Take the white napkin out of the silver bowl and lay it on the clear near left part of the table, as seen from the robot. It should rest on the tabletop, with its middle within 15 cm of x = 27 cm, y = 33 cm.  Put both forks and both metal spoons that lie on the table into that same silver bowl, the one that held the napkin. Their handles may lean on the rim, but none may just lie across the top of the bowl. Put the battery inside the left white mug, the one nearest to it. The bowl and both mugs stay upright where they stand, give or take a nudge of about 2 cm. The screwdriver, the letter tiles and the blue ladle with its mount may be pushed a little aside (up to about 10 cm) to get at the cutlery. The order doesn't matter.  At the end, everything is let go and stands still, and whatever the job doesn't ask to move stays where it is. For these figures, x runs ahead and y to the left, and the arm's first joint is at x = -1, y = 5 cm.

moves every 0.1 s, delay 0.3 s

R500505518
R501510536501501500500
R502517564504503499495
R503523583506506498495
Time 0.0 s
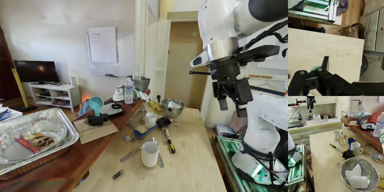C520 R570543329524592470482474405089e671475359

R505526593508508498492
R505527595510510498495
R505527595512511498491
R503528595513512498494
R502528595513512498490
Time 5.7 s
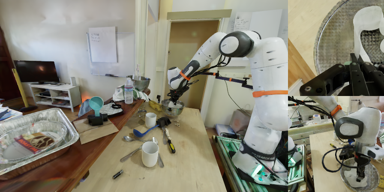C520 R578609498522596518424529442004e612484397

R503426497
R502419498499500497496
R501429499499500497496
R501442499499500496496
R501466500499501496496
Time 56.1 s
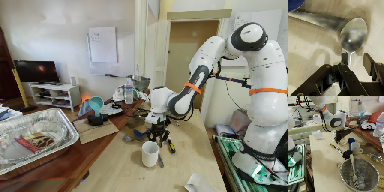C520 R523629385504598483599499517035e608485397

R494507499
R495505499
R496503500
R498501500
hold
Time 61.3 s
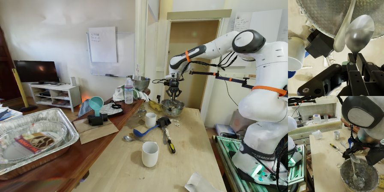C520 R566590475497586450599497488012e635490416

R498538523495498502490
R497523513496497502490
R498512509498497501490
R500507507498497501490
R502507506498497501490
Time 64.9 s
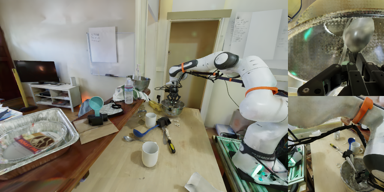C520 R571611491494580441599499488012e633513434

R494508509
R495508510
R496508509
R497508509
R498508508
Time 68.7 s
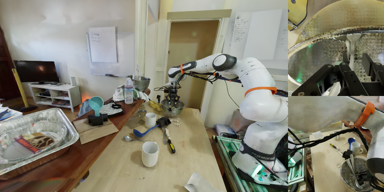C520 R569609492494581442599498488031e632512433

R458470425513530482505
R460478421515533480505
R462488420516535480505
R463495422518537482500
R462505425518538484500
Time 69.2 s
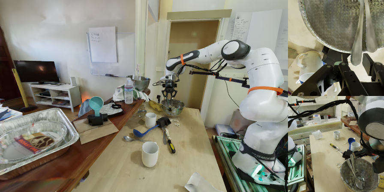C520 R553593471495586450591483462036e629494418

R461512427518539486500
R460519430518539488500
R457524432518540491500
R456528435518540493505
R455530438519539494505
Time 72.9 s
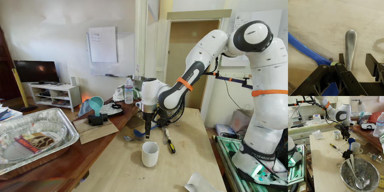C520 R509619398499600499491499400043e604484388

R503500499
R503509499
R503516499
R502524500
R500529500
R497531500
R495530499
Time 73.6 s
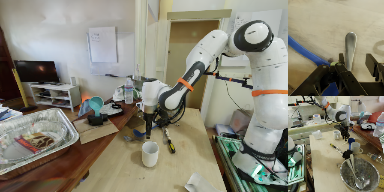C520 R511621398500600500491500400043e603484388

R494525499
R494520499
R493515500
R493512501
R492509501
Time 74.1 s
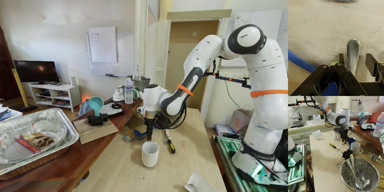C520 R512629398500600500491500400043e601487390

R492508501
R492507501
R492507501
R492507501
R493507501
R494505500
R496503500
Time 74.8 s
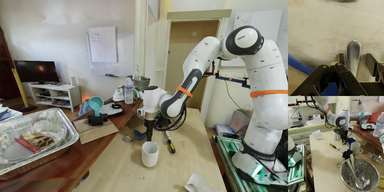C520 R512631398500600500491500400043e599488391

R498501500
hold
hold
R502499500
R502499500
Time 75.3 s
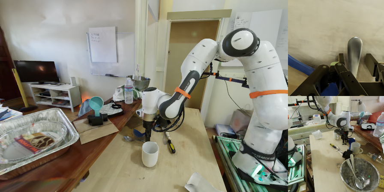C520 R510632398499600499491499400043e598489392

R502499500
R502499500
R502499500
R502499500
R502499500
R502499500
R502499500
R502499500
R502499500
R502499500
R502499500
R502499500
R502498500500501500460
R501498500500501500460
R501499500500500500462
R501500500500500500472
R501500500500500500479
R500500500500500500480
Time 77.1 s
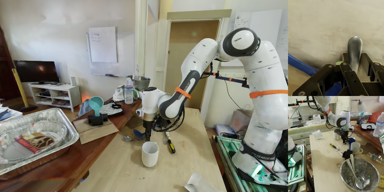C520 R510632398499600500490499400021e598489392

R497496498500500500480
R493491495
R492481495
R492471495
R501467503
R510466511
R526466527
R541466540
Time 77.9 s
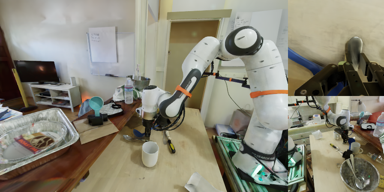C520 R509627398498600501490501401021e601487390

R553463551498498499490
R559461556498498499490
R562458556
R562457554499498499490
R560456552499497499490
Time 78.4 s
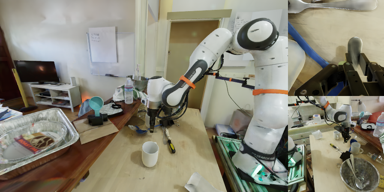C520 R520616413498600500488500401021e611480386

R558456551499497499490
R557456551493507495490
R556456551487517492490
R553456552482527487490
R547456555480532485490
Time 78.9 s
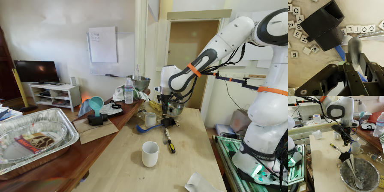C520 R544601436501600500485500401021e624473378

R543461558479536482490
R540468561480538479490
R536486562482536477490
R533501562483533476490
R523526552486527478490e471551585
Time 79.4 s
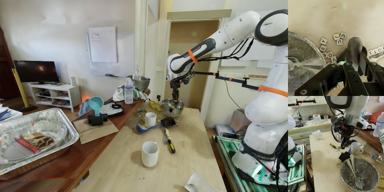C520 R569584454517596478445491417021e627475384

R515544543488523480490e470556577
R505550530491515486490
R498547520493508491490
R494530512495503495490
R493514508497501498490
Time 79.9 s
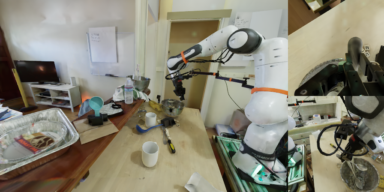C520 R583590470529585456418498443021e622485405

R493502507
R494498506
R495498504
R496500503
R496502502
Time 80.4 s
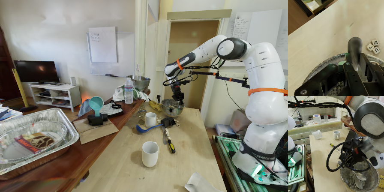C520 R583598473530583453416500446021e619492413

R497504502
R498504502
R499503502
R500500501
hold
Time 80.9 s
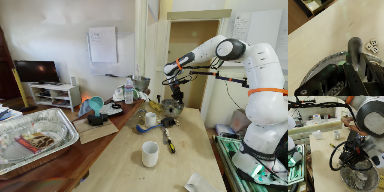C520 R582597473530582452416500446021e618493414

R501498500
R501498499
R501499499
R501499498
R501499498
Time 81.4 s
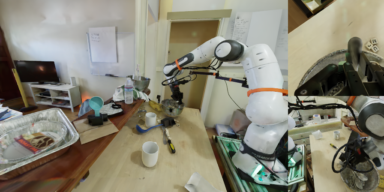C520 R582598474530582452416499446021e618494415

R501499498
R501499498
R501499498
R501499498
R501499498
R501499498
R502499498
R501500498
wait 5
R497512504
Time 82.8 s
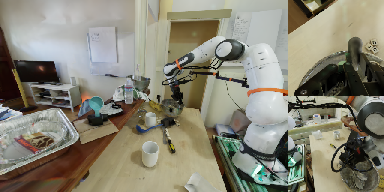C520 R582597473531582452416499446021e618494415

R495523507
R494529510
R492534512
R493527511501500500520
R494519511501500500520
R494511511501500500520
R494507511502500500511
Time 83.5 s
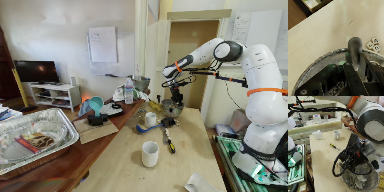C520 R582604473531582451416499446021e617495416

R494506511
R494507510
R495507509
R496506506
R498505504
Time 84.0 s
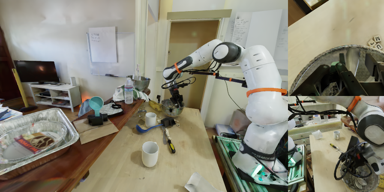C520 R581605474531582452416499445041e617497418

R499502502
hold
R500498499
R500498498
R500498498
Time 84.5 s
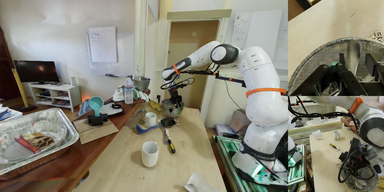C520 R580607476531582452417499445041e616498419

R501498498
R501498498
R501498498
R501498498
R501498498
R501498498
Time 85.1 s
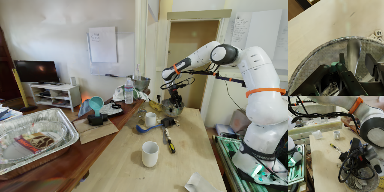C520 R580607477531582452416500445041e616499419

R501498498
R501498498
R501499498
R501499498
R501500497
R501500497
R501500497
R501500498
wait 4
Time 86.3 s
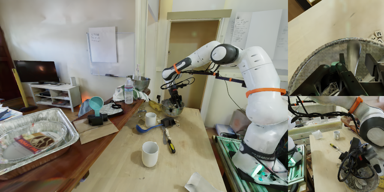C520 R580607476531582452416500445041e616498418

R499484499
R498468498
R488454482504504500495
R477445467509507501495
R462457444515514502489
R455472426520518503492
R453499417524522504487
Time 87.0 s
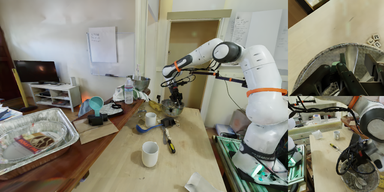C520 R578597474530584454415502448036e617493412

R456518414525523505493
R460534416525525507487
R463541420524526508492
R464545425523527510491
R463545429523528511500
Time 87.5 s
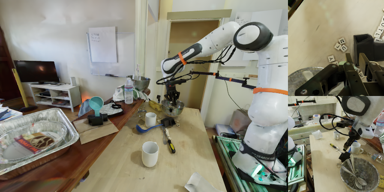C520 R558594447519594473405511471018e620478391

R464542436519524511500
R465539441515520510500
R474532460510513507500
R480527476506508505500
R485518493503504504500
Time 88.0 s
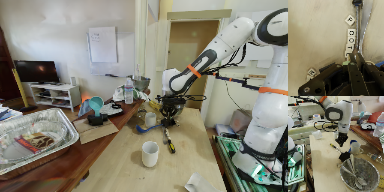C520 R544612419504600496400505504009e622474377

R487511502501502503500
R487506505
R488503505
R488501506
R488501506
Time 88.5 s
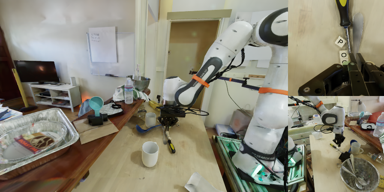C520 R542619412502600500400502510009e620474376

R490501505
R492501504
R494501503
R497501502
hold
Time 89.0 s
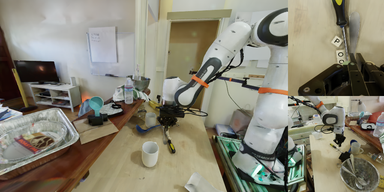C520 R540619413500600501401500510009e619474377

hold
hold
R501499499
R501499499
R501499499
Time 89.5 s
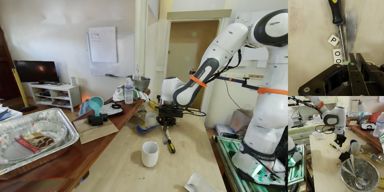C520 R539619413500600501401500510009e618475379

R501499499
R501499499
R501499499
R501499499
R501499499
R501499499
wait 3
R501507497
R501515495
R500522492
R499529490
R498530491499499501500
R497529493
R498522497
R498517500
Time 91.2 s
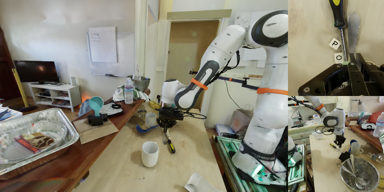C520 R539624411500600502400500510009e616476381

R498512501
R498508502
R498507502500500500519
R498506502500500500519
R497507501499500500516
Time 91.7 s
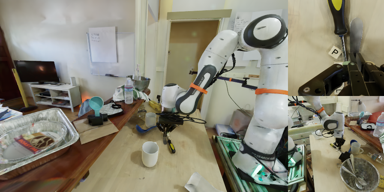C520 R539629410500600501400500509009e613478384

R497508501499500500507
R498509501
R498510501
R499510501
R499510501
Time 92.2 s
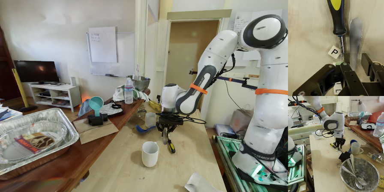C520 R539629410500600501400499509029e613478384

R499509501
R499509501
R499509501
R499509501
R499509501
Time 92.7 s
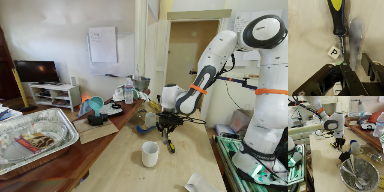C520 R539629410499600501400499509029e613478384

R499509501
R499509501
R499509501
R499503501
R499497501
R499497501
R499497501
R499497501499501500488
R499498501499501500488
R500500501499501500491
R501503500
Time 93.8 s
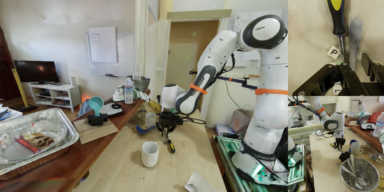C520 R539629410499600502400499509025e613478384

R501505500
R501507500
R501507500
R500506501
R499505501
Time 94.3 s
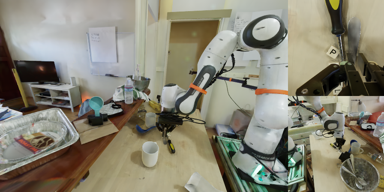C520 R539629410499600501400499510017e613478384

R498504501
R498504501500499500512
R498504501500499500512
R499504501500499500509
R499504501
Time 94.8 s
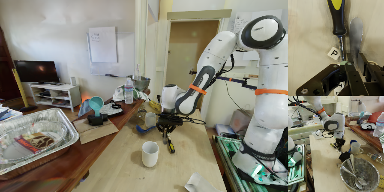C520 R539630410500600500401500510020e612479385

R499503500
R499502500
hold
hold
hold
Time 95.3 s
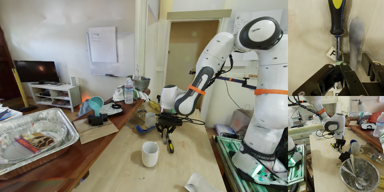C520 R539631410500600500400500509029e611479386

hold
R500499500500500500472
R500499500500500500472
R501500500500500500475
R501500500500500500485
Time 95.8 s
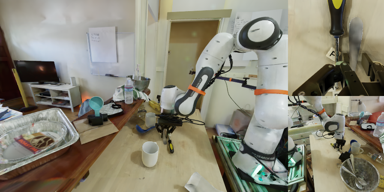C520 R539632410500600500400500509025e611480386

R501500500500500500486
R501499500500500500486
R500498491
R499497482
R498496470
R499495461
R500494456
R502493455
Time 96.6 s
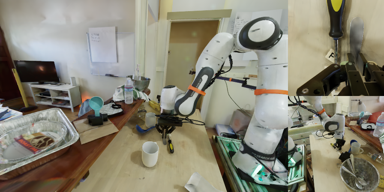C520 R537632408500600500400500508015e611479385

R504481466
R505470477
R508453491501503500490
R513440501
R521426516
